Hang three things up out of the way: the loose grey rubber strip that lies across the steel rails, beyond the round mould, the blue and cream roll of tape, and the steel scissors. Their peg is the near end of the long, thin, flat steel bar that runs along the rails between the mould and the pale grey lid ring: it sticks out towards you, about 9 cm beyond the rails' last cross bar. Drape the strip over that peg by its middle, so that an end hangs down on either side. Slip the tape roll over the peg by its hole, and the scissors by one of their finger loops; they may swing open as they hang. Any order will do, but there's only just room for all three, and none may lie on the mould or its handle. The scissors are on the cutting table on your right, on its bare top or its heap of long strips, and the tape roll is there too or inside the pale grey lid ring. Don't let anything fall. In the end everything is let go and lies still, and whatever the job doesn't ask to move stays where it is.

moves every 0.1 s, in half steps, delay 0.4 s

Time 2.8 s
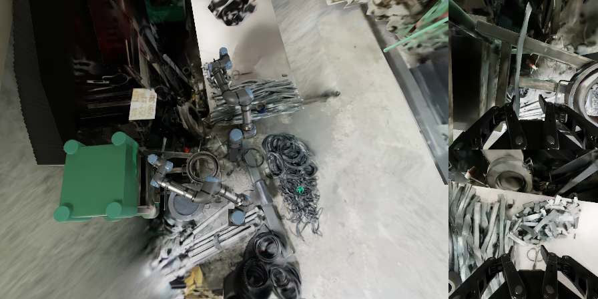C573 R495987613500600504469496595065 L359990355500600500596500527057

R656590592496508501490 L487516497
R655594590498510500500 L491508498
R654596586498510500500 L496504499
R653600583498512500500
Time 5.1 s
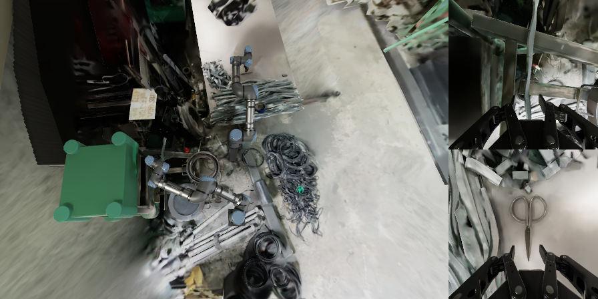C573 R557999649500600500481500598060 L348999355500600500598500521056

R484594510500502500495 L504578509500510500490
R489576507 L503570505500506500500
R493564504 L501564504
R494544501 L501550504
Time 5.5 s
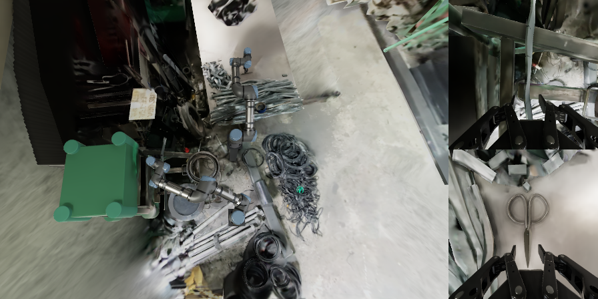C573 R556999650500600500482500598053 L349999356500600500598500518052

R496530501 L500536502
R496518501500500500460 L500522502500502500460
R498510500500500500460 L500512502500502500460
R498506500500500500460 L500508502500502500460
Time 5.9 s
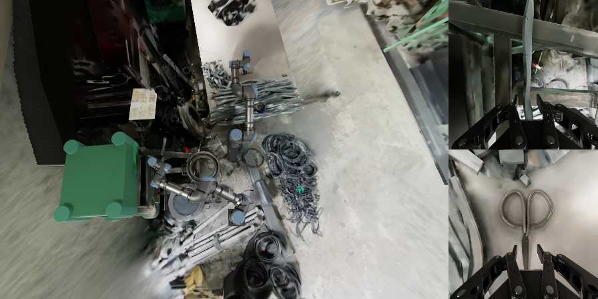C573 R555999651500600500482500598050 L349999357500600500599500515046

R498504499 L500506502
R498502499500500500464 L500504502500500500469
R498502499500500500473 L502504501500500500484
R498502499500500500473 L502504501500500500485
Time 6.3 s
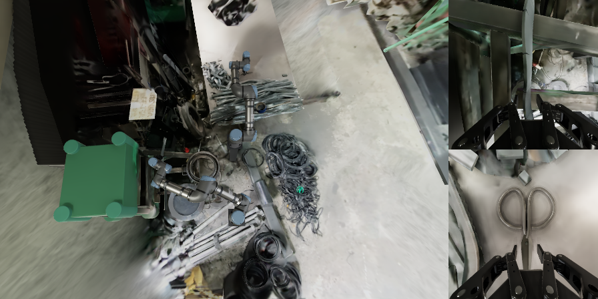C573 R555999651500600500483500598043 L349999357500600500599500514039

R498502499500500500473 L500502500500500500485
hold
hold
hold
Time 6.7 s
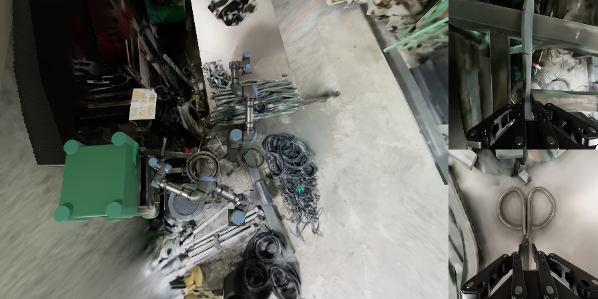C573 R555999651500600500483500598026 L349999357500600500599500514016

hold
hold
hold
hold
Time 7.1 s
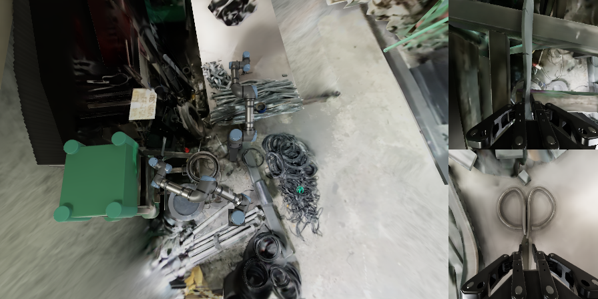C573 R555999651500600500483500598026 L349999357500600500599500514015

hold
R500480498 L504468499499500504490
R500458498 L506438501500500508490
R499420496 L512380499498500519490
R501382498 L517328502500500525490
R518368455496500501490 L521292503499500531490
R533370408492500500490 L523270503500500533490
R552384358487500499490 L525258502498498535490
R566402322484500500490 L527254502499498537490
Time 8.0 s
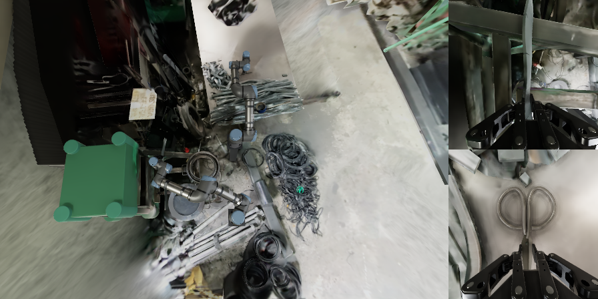C573 R555999651500600499483501598026 L350999357497600500599503514015

R574414301481500498490 L529250501499500537490
R577420288481498498490 L527248502499500537490
R578424284479498499490 L527246502501500537490
R579426280479498499490 L527246502501500537490
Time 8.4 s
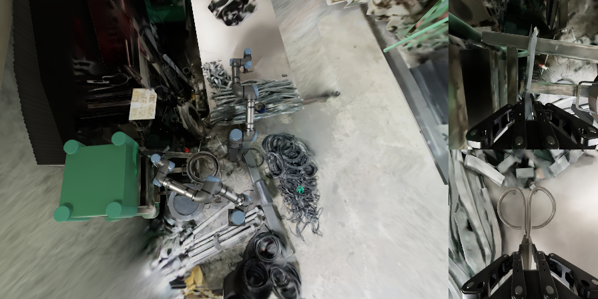C573 R557999645500600497483503598026 L351997357486599499598514514015

R579428280480500501490 L540250497500500535490
R579428280480500501490 L553254491500502533490
R579428280480500501490 L601288474499504523490
R579428280481500498490 L643320460499506515490
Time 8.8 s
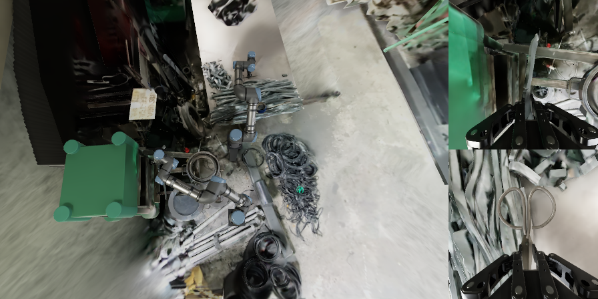C573 R565999621501599489482510598026 L354968357471596498595529514015

R579428280481498498490 L685376441499510502490
R578430278481498498490 L716424430498512490490
R578430278479498499490 L734462421498512484490
R578430278479500499490 L745484417497514478490
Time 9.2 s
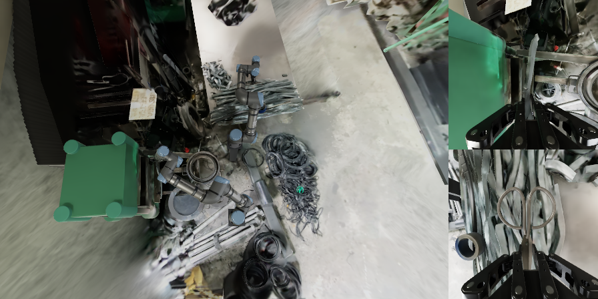C573 R575999595501598481482519597026 L359939357458591498590541513015

R578430278479500499490 L751496413496514476490
R579430280479500499490 L753502413498514476490
R579430280479500499490 L755506412498514474490
R579430280479498499490 L755508412498514474490
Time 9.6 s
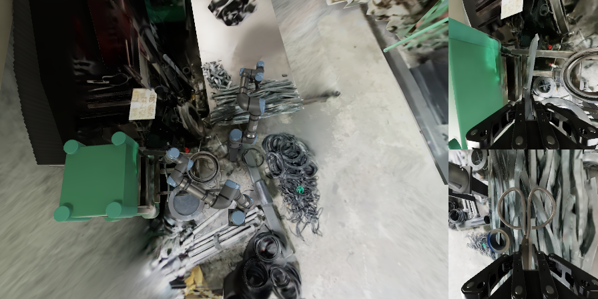C573 R585999565501596472482528594026 L384924349459591499591541509015

R576430278479498499490 L753508413498514474490
R576430278480498501490 L753508413498514474490
R576430278480500501490 L753508413498514474490
R576430278480500501490 L753508413498514474490
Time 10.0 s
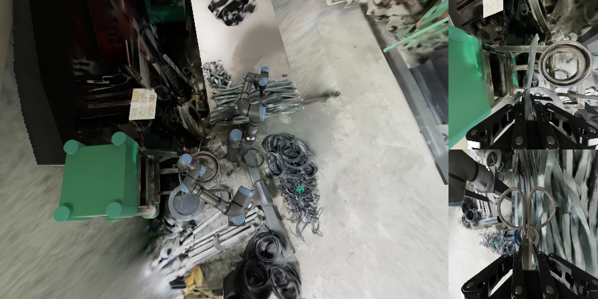C573 R594996542502593464482535592026 L410924339468595500595532504015

R566438305484500500490 L753510413498514474490
R558446330485500499490 L753514413498514474490
R539460380489500498490 L745540415498514476490
R525474422494500499490 L739564416498514476490
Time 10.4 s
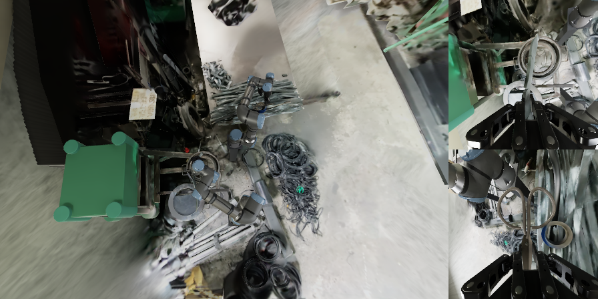C573 R604987513502589455481544588026 L444925328480598501598520497015

R514484456 L707606428497512480490
R507490478 L676640437498510482490
R504494489 L629674455499508488490
R501496494 L591696468500504490490
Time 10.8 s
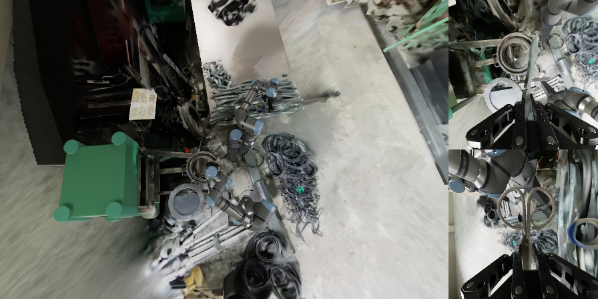C573 R611981493502586450481550585026 L474927317490600501599510492015

R501496496 L557712480
L532722488
L519726493
L510728498
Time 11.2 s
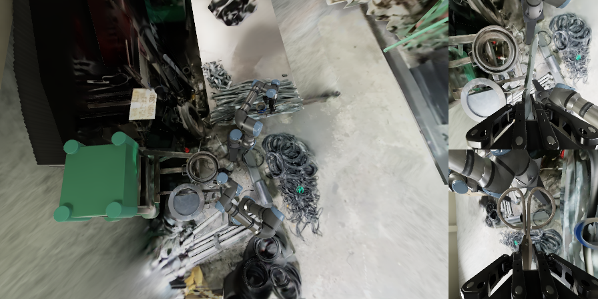C573 R613980489502586449481551584026 L496942310498600500599502487015

L506730499
L506730499
L506706499
L506682499
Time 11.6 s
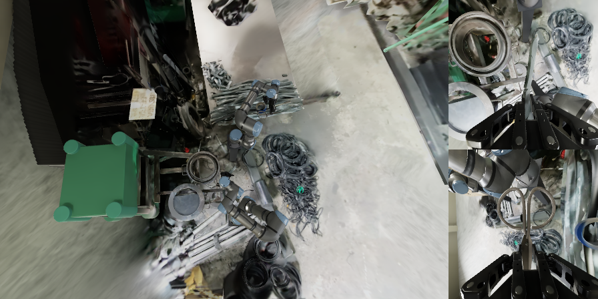C573 R613979488502586449481551584026 L500968308501600500599499486015

L504628499
L504582499
L502546500
L502522500
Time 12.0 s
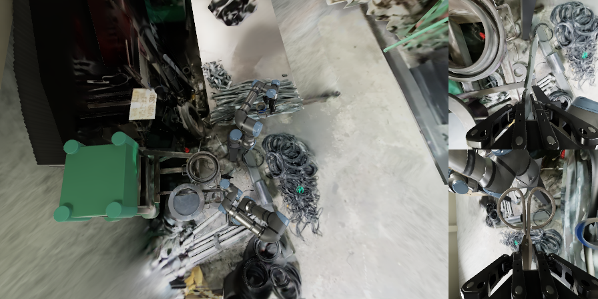C573 R613979488502586449481551584026 L501992308501600500599499486015

L502512500
L502506500
hold
hold
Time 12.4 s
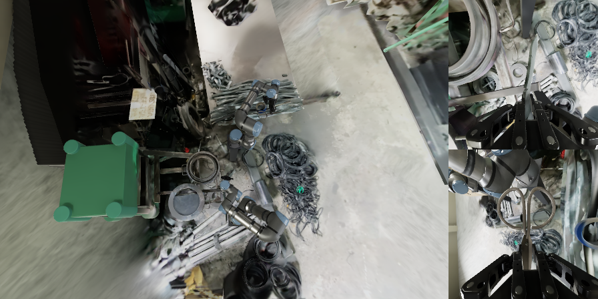C573 R613979488502586449481551584026 L501999308501600500599499486015

hold
hold
hold
L494518501
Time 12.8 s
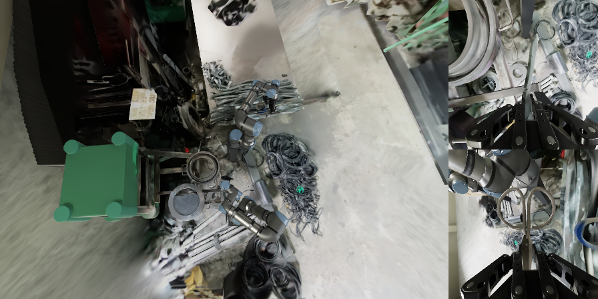C573 R613979488502586449481551584026 L501999308501600500599499486015

L488538503500498500490
L478550503500490500490
L467558502500482500490
L459554500500474500490
L454548499498468500490
L463540499498474500490
L473536498498480500490
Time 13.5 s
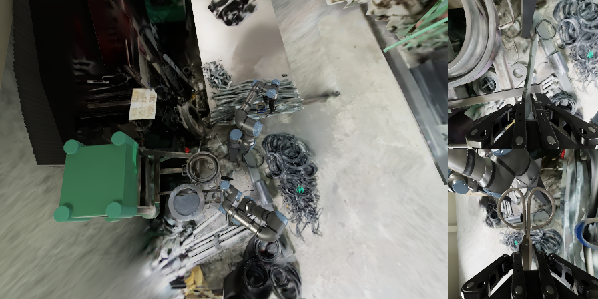C573 R613979488502586449481551584026 L500999308500600500599500487015

L483526498500488500490
L491518498500492500490
L496510499
L498506499
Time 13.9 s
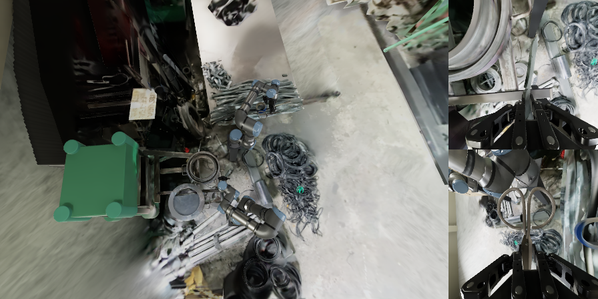C573 R613979488502586449481551584026 L495999308500600500600500498015

hold
hold
hold
hold
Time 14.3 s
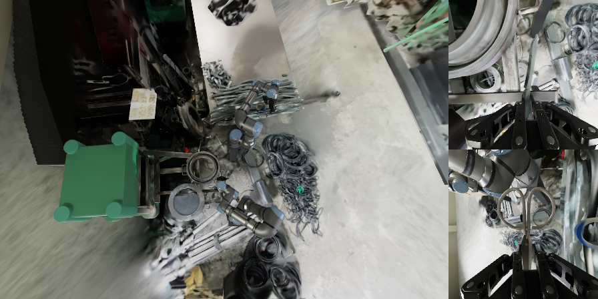C573 R613979488502586449481551584026 L494999308500600500600500502015

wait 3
L500498500500502500527
L500498500500502500527
L500498500500502500527
L500498500500500500527
L500498500500500500518
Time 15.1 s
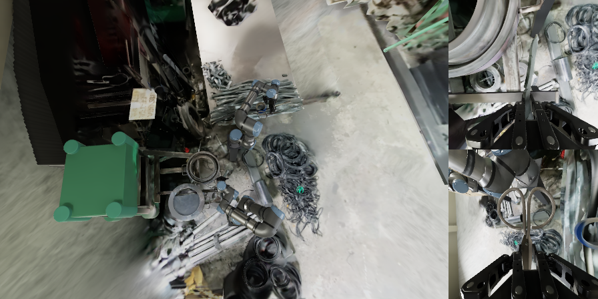C573 R613979488502586449481551584026 L494999308500600500600500503015

hold
hold
hold
hold
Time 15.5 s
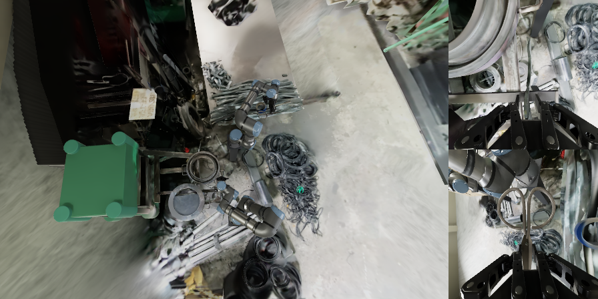C573 R613979488502586449481551584026 L494999308500600500600500503041

hold
hold
hold
hold
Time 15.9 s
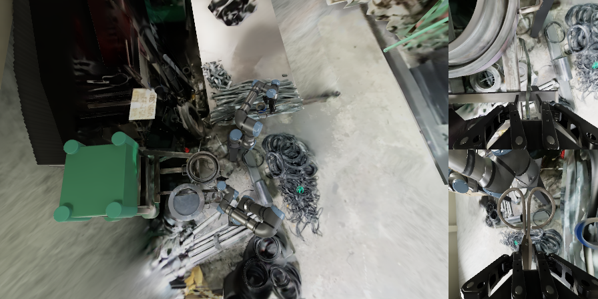C573 R613979488502586449481551584026 L494999308500600500600500503042

R499506471495502505490 L499474502
R497510443490504511490 L497448503
R495520384480506519490 L490406502
R493530335472510527490 L486374501
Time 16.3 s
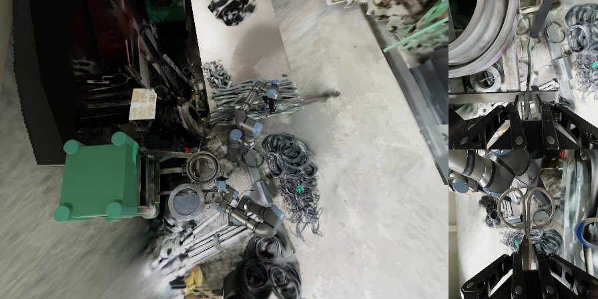C573 R613979488502586449481551584026 L494999308500600500600500503042

R490536297465512535490 L470338497
R490540270462514540490 L457310492
R487540258461516542490 L444294482500498500500
R488542252459516543490 L434284473
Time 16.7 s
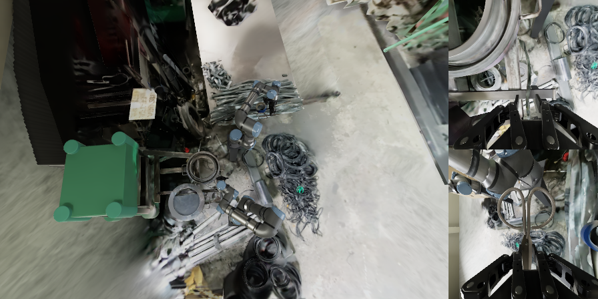C573 R613980484500585447481552583026 L493999308500600500600500503042

R485542251459518543490 L411296454500488500500
R484544251459518545490 L389312438500480500500
R476546253463520544490 L360352414500470500500
R470550254466520545490 L338386397500464500500
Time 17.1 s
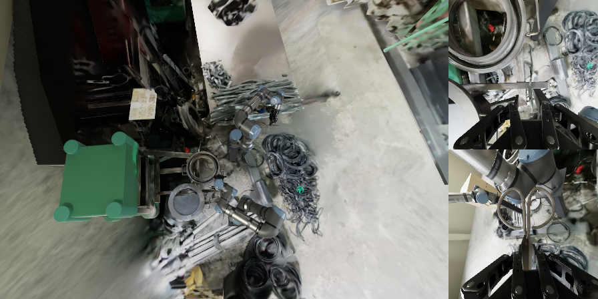C573 R612985456483573434476562575026 L488993308500600500600500503042

R458556257469522544490 L329416377500458500500
R449560259474524545490 L325438361500456500500
R435568265478526544490 L331452343500454500506
R426572269482528545490 L338460329500454500506
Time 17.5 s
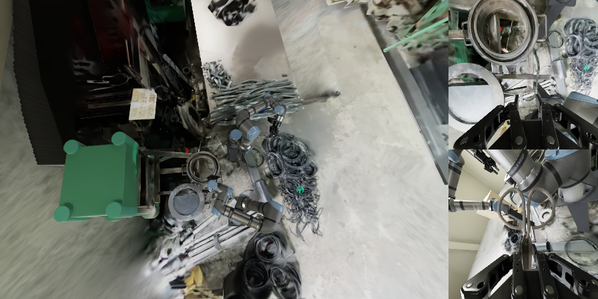C573 R610990426466557425470569566026 L475970301500600500599500511042

R413580276488532544490 L351464316500456500507
R403584283494534543490 L363468305500456500507
R390590290500536541490 L381472294500458500500
R380594298503538540490 L393474287500458500500
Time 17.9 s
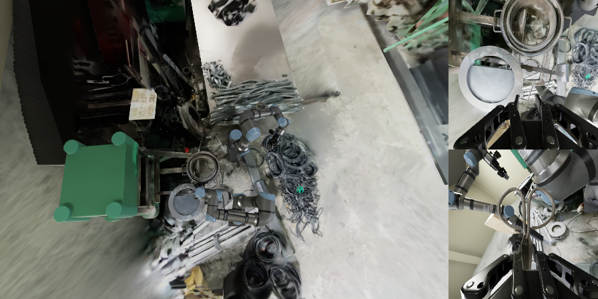C573 R605997397450540423463570561026 L455962286500600500596500528042

R369600307509540539490 L412476278500458500500
R361604315511544538490 L425478273500458500500
R353606323515546538490 L444480267500460500500
R350608328517548535490 L458482263500460500500
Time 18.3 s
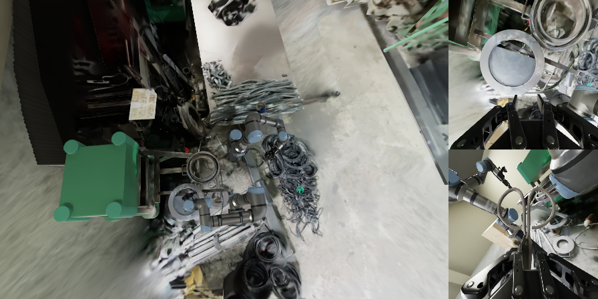C573 R594999371434527430460566564026 L437958263500600500589500546049

R344610332519548535490 L476484261500460500505
R343612334520548532490 L490486260500462500505
R336610340520550532490 L506488260500462500506
R329606346522550530490 L521490261500462500506
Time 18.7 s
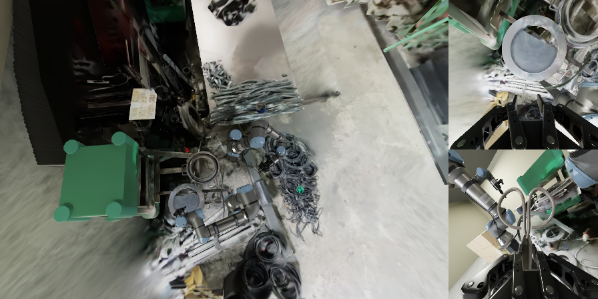C573 R581999351421519442461558572026 L428955240500600500581500559049

R331592368521548526490 L538492263500462500500
R335580387519544520490 L551494266500464500500
R340564415518540516490 L566496270500464500500
R344550432515538513490 L579496273500464500500
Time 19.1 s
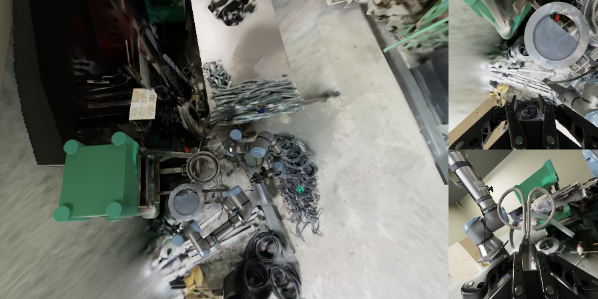C573 R563999331409510461470547583026 L425953211500600500570500571054

R355538452514534509490 L593498278500464500500
R366528466512530505490 L604498284500466500500
R402518478509522502490 L617500291500466500505
R436512489504514501490 L629502298502466500505
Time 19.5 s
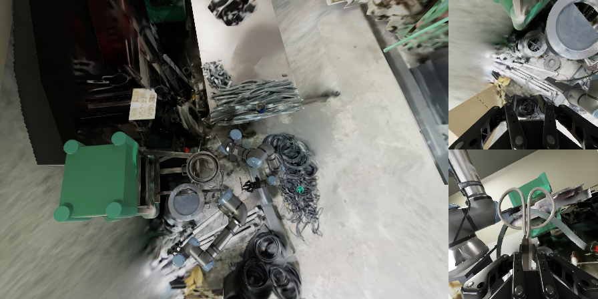C573 R541999314402502482484537592026 L430952180500600500556500583055

R464508494502508501490 L621502327502470500505
R483504496 L613502354502474500505
R491502498 L581502398500482500500
R496502499 L553502436500490500500
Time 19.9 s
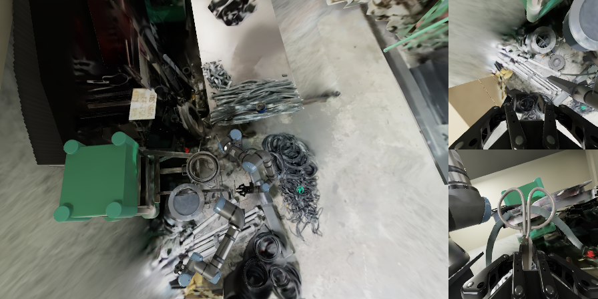C573 R525999309400500494495532595026 L442952153500600500544500590055

L529502466
L514502482
L506502492
L503500495
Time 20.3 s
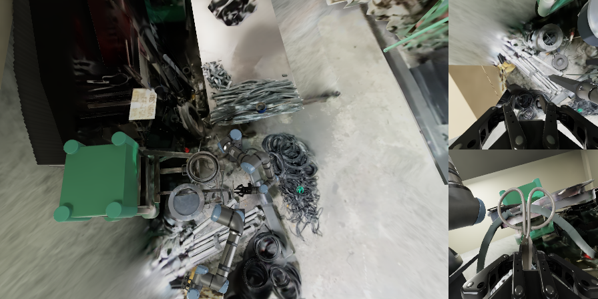C573 R522999309400500497497531595026 L454952136500600500534500594060

hold
hold
hold
hold
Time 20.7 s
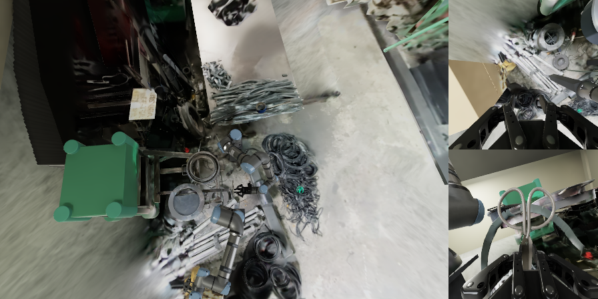C573 R521999309400499497497531595026 L458952132500600500532500595060

hold
hold
hold
hold
